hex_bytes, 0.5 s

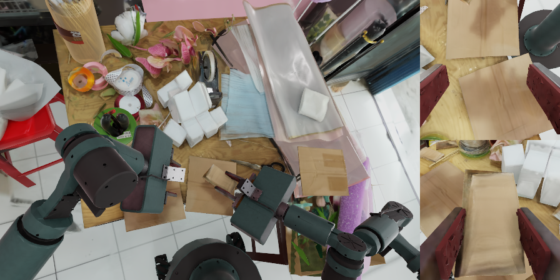R 178 584 67, -62 64 45, 58 0 81, 35. L 51 572 70, 50 86 -5, -10 0 -100, 57. Camera 721, 22 94 28, 97 -23 0

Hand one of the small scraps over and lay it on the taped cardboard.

7619318227D0826870B6B7FD7FE7F18007FD7F4575
